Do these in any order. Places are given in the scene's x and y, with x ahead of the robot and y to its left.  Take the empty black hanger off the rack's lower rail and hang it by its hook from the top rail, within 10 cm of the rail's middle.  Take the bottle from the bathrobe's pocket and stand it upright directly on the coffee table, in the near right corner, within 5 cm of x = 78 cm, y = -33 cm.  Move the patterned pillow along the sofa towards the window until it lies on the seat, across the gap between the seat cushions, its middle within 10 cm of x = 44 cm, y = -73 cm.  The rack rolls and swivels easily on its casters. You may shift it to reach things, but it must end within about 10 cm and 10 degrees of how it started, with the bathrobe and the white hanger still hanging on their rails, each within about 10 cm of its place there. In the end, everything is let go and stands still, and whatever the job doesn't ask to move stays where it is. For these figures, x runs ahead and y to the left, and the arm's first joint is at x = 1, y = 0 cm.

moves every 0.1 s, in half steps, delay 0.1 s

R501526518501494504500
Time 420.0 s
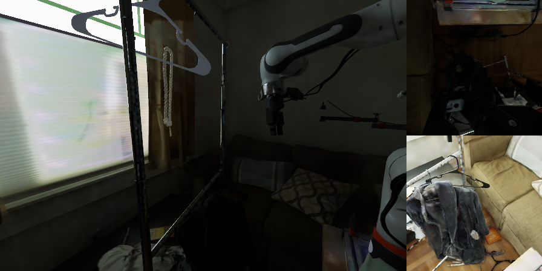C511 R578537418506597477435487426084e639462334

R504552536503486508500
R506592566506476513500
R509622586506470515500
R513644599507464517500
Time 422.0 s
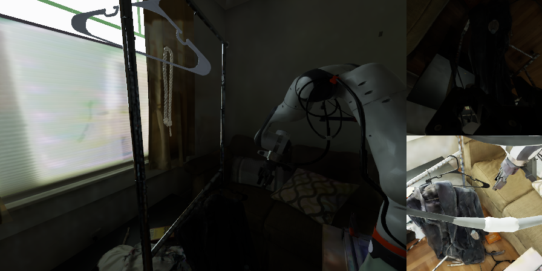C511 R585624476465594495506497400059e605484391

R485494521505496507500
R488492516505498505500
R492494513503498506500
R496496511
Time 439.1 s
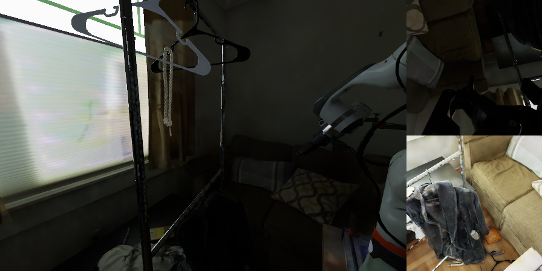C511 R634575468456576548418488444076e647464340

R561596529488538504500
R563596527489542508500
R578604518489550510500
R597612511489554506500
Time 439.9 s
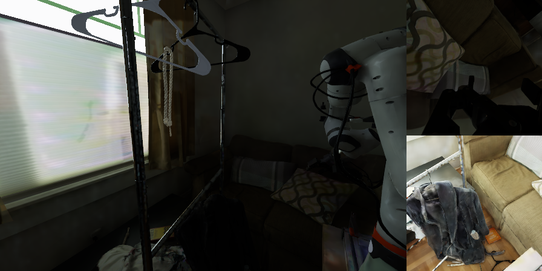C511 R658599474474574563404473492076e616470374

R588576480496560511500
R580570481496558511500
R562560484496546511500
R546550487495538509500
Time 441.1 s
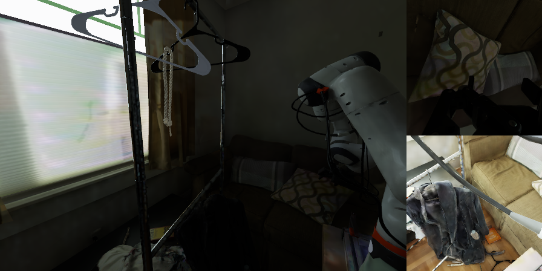C511 R679614472500573568412467535076e609483391

R498506488
R499502492
R499500496
hold
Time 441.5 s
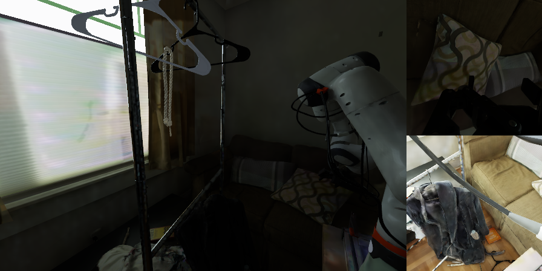C511 R679616470500574567413466537076e609483391

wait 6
R498496500
R498496500
R517524503492498503492
R533552505483498507492
R562594509472498513480
R589628514464498516487
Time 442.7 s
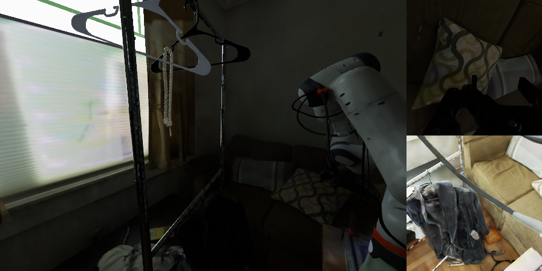C511 R679617470499576566414466537068e610483392

R604660516462498518475
R610682515461500520485
R607694512469504521474
R601696513477508520482
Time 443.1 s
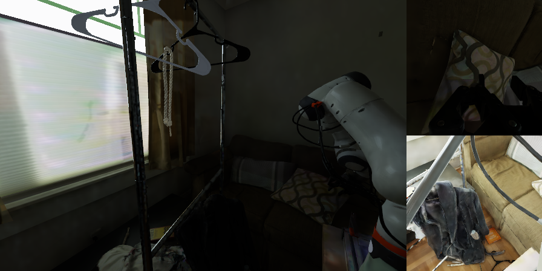C511 R694634472491584553417464543043e621499406

R597692513491512520477
R593686514501516520486
R588672517511520520477
R586662519517522520486
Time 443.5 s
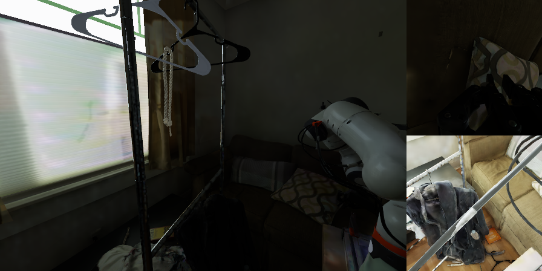C511 R707655473488586550423460550019e633518416

R570636517517518516485
R553614516514514512490
R528578514509506509495
R508550513505500505500
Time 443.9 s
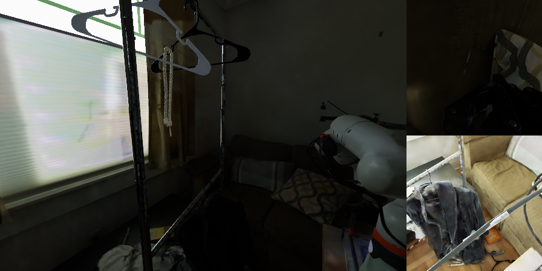C511 R720674474489580558433450556000e648536417

R498532510
R491522507
R492520501
R491522497
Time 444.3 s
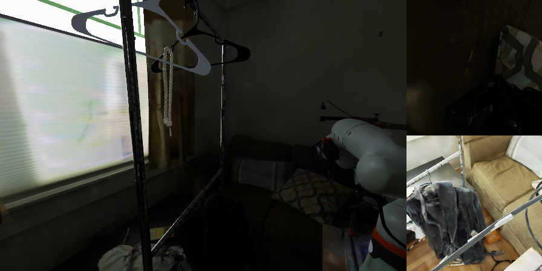C511 R721677476488579560433449555000e650540417

R493522493
R495518495
R499510496
hold
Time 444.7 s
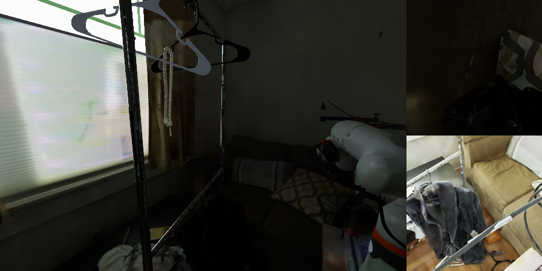C511 R720680476487579560434448554000e650542417

R504494501
R502492502
R500494500
R498498498
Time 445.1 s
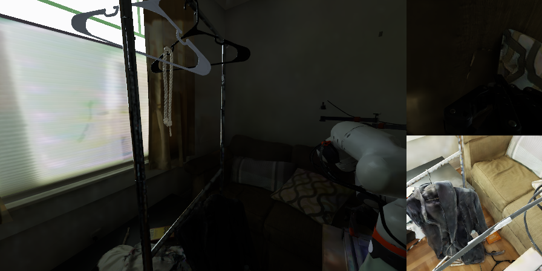C511 R721680476487579560434448554000e650543417

R496498499
R498500498
R497500496
hold
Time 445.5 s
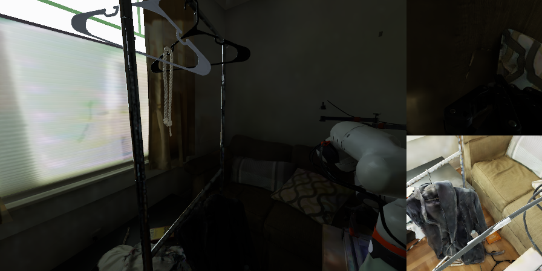C511 R720680476486579560434448554000e650543417

R499500496
R495526507
R491554520
R487576532
R486592541
R485578547
R485558549500504498500e522550488
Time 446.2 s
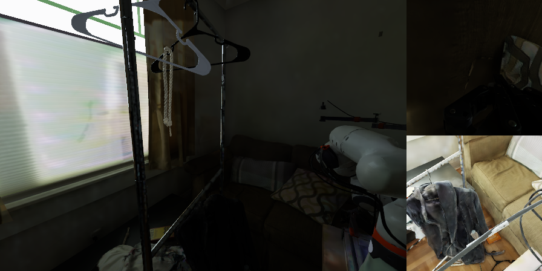C511 R717688479485579559434447554000e649549417

R467534537495508505500e513516494
R451516526489512510500
R433506514484514515500
R419498511482516517500
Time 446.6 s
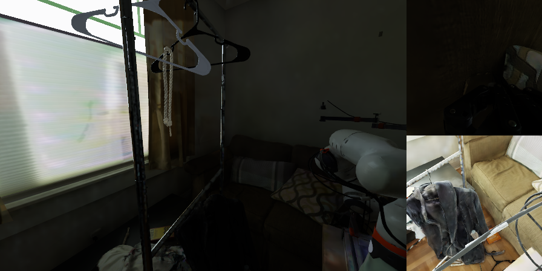C511 R710694483484581557438447558000e648554416

R414492509482516517500
R416488507484514515500
R442484503487510510500
R467484499493506505500e501462504
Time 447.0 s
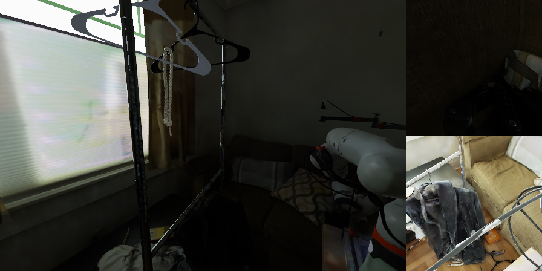C511 R699696484482583552447447566000e644552418

R489484496e512468500
R499484496
R502484498
R502486500
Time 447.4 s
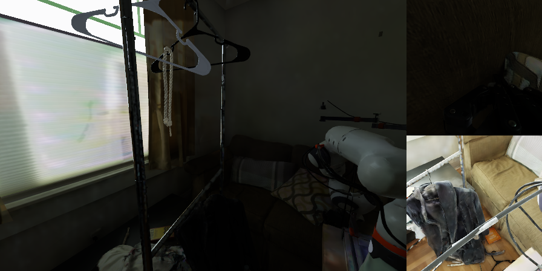C511 R696695484481584551449447568000e643550418

R500488500
R498490500
R498494500
R496498503
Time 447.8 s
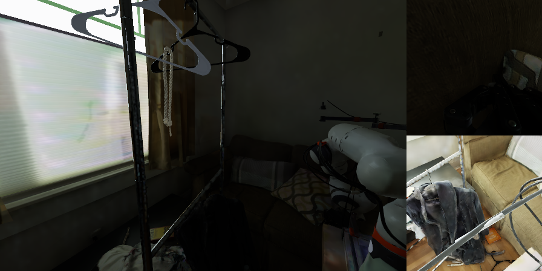C511 R696694484481584551450447569000e644548418

hold
hold
hold
hold
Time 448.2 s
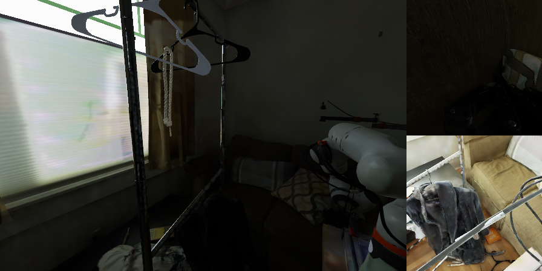C511 R696693484481584551450447569000e645547418

R514482488510500498514
R527460476520504497505
R553434474534508499511
R571412477545508503500
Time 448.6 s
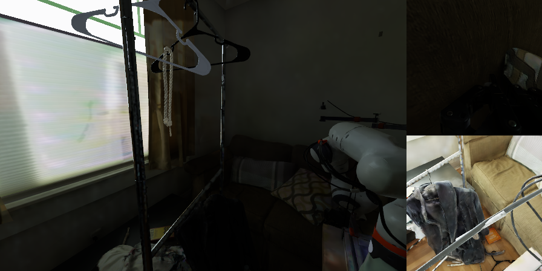C511 R698692482483583553449446567009e646545418

R601396496555508504518
R624390515563510504511
R638388529567510502522
R641392537567512502514
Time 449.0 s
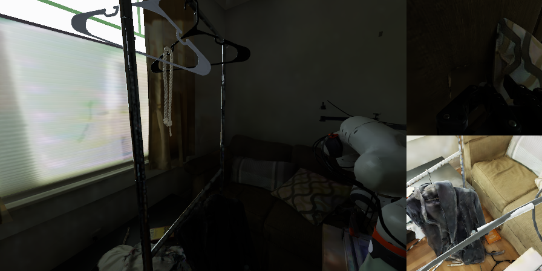C511 R711679482483566573452430553024e657539414

R638402539565512500525
R634408544564514498517
R629416547562516496522
R627426547562516496513
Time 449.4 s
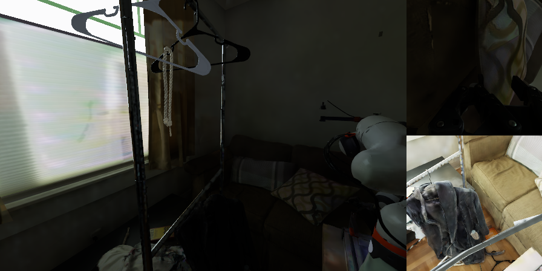C511 R732661486489540591455416531049e671539407

R614440541556516497521
R603450537552514496514
R580466530544510497514
R563476527536506496509
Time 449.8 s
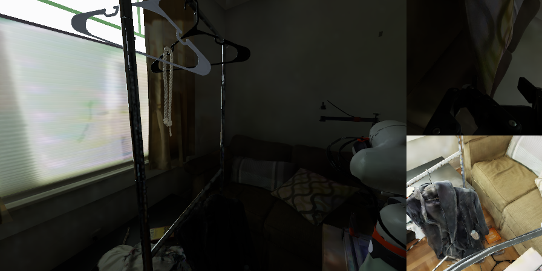C511 R750649491499515599456411513070e680544401

R536492521524502498500
R517502516516500498500e515552479
R504508512512498498500e508540487
R499510508508498499500
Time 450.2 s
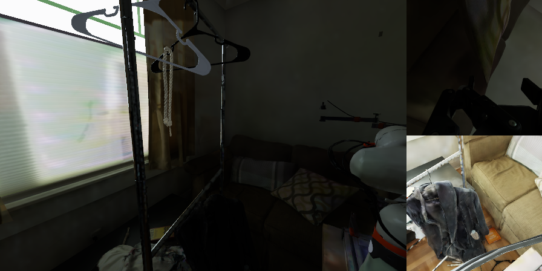C511 R756645493502505600455411506076e684550397

R499512504506498499500
R496514503
R496512501
R498508500
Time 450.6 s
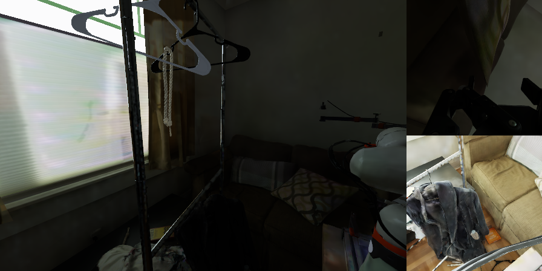C511 R756646494502504600455411504076e684551397

hold
hold
R502496500
R502496500
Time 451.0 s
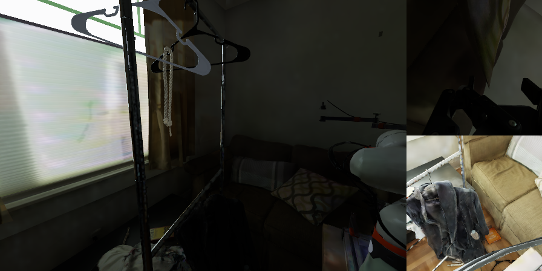C511 R756647494501502600455411502076e684554396

hold
hold
hold
hold
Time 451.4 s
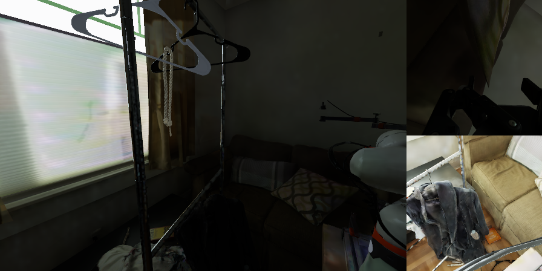C511 R756647494501502600455411502076e684554396

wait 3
R496502529
R499504557
R499510587498500502500
R505518607
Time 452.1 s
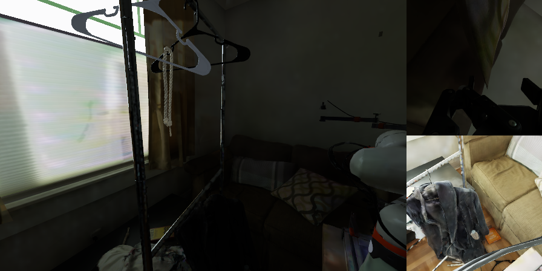C511 R756646497501501600454411502076e683556397

R506522602497500505500
R506522590497500507500
R509520557499502506460
R511516531501502504460
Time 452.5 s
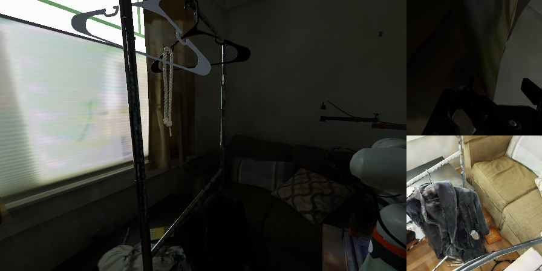C511 R755647511501504600454411503075e681564397

R514512512501502504460
R515506504501502504460
R515500504501502504460
R515498504501502504460
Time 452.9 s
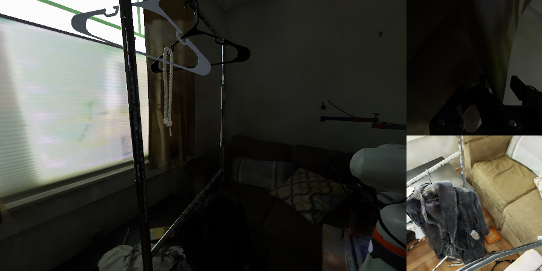C511 R755649514501503600454411503045e680570395

R511494504501502504463
R509492505500500502468
R507490503500500502468
R507490503500500502468
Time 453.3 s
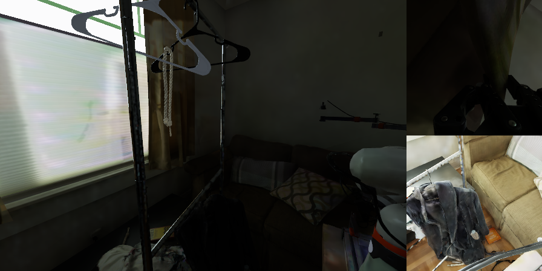C511 R756650514501504600455411504032e680573393

R504494499
R504496497
hold
hold
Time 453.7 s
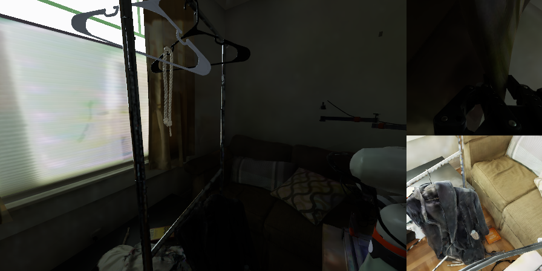C511 R757649514502503600456410504032e680573393

hold
hold
hold
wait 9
R485488494505490495490
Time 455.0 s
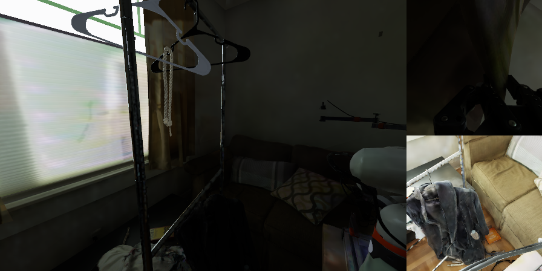C511 R757649514501504600456410504032e680573393

R472474486509482491490
R451470471514470486490
R439468459519464479490
R415476463519464477490
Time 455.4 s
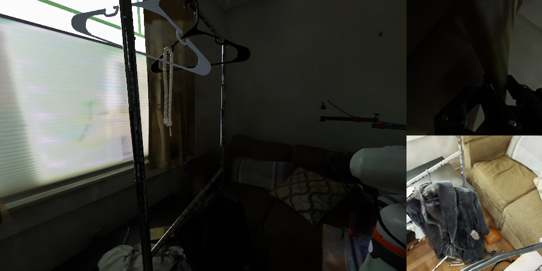C511 R752647513493500600454411497031e681572393

R396486472518466475471
R379496503511476478473
R365498529503482481473e477428550
R354500551499488482474e467414562
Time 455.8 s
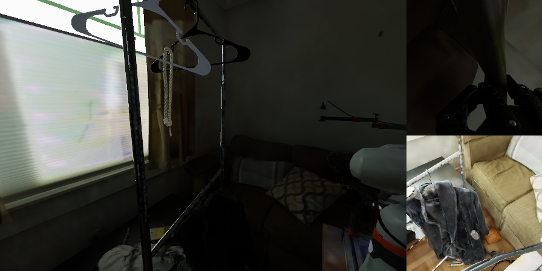C511 R740644508474492596449416479026e682570393

R351498560497492482490
R365500554495496483490
R378508547494498485490
R419526529494504485490
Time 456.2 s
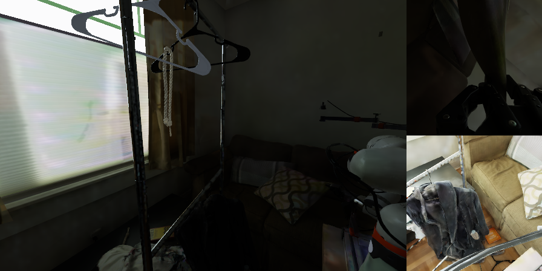C511 R715643517466492594447419474025e676561401

R455540513494512487490
R490538500496514488490
R509532495498514488490
R517526495498512488490
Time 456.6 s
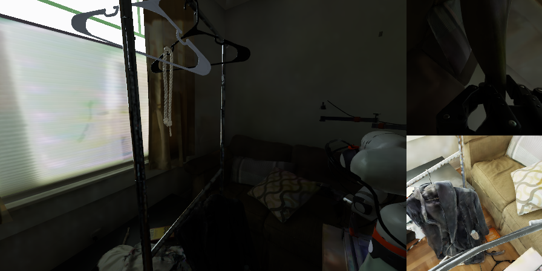C511 R705645521465494593446419475024e672557405

R518520497498510490490
R518518499498510490490
R518518499498510490490
R516516500498510490490
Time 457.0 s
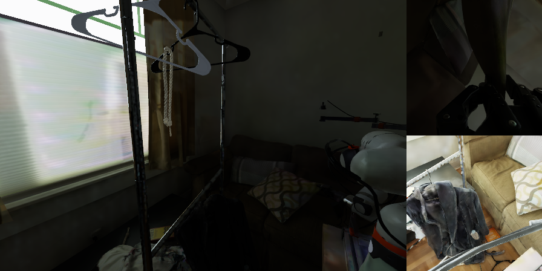C511 R705647520466495594445420476024e672557405

R512512502497508494490
R507508503
R503504504
hold
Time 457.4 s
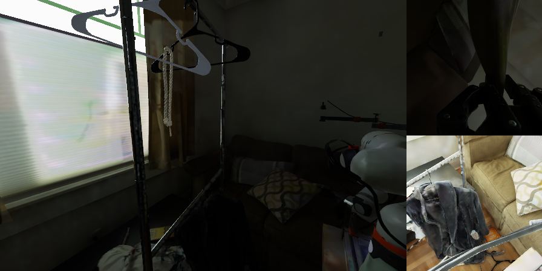C511 R707648520469496595442422478023e672557405

hold
hold
hold
hold
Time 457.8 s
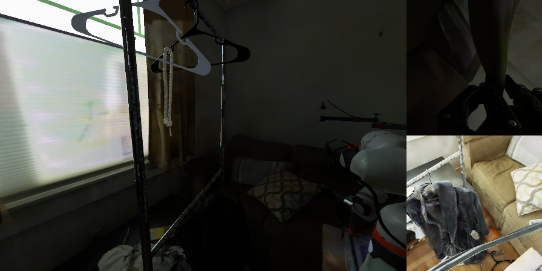C511 R707648520470497595441422479023e672557405

hold
R498502498500498500540
R498502498500498500540
R498502498500498500540
R498498498502498500532
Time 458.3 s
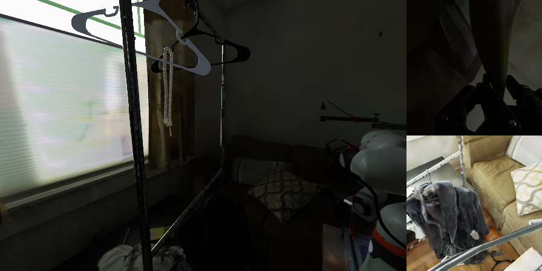C511 R707649520470498595441422480036e672556406

R500494498502498500523
R502494498502498500514
R502494498502498500506
R502494498
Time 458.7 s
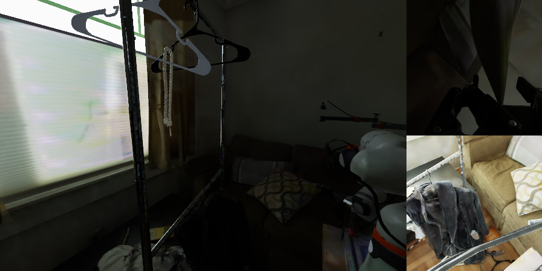C511 R707649520470498595441422480063e672556406

R500494500
R500494500
R498494500
R500496500
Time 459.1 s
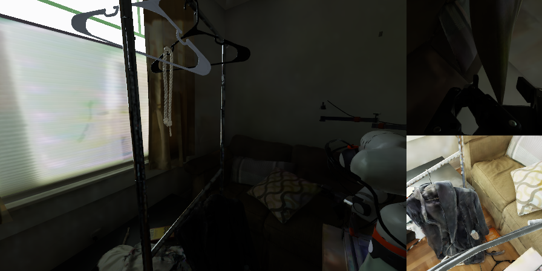C511 R707649520470498595441422480064e672556406

hold
hold
R510496470
R519492440
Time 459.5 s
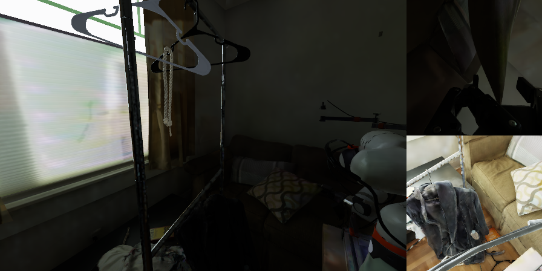C511 R707648520469497595441422479064e672556406

R504476412493500495500
R484460395484500486500
R433428405470500474500
R384400419460500464500
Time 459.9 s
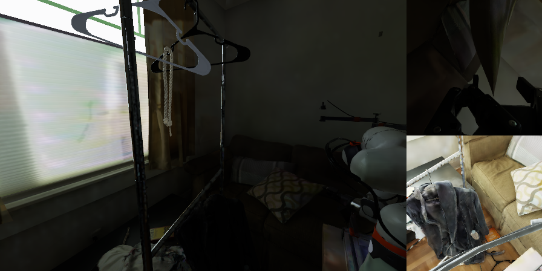C511 R709647510469500595438424480064e672548406

R341380428448502455500
R315386418438504453500
R301404391433502450500
R302422363431498450500
